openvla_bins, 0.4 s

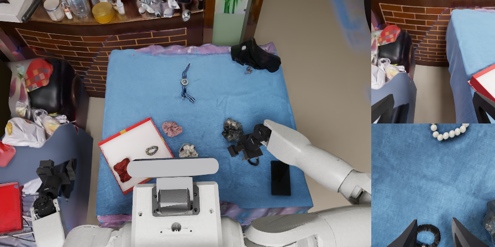R 243 136 1323, -27 51 82, -37 -84 40, 38. L -508 156 1247, -3 -68 74, 100 -5 0, 89. Camera 1343, -2 -43 -90

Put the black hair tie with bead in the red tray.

164 133 128 129 128 129 109 128 128 128 128 128 128 252
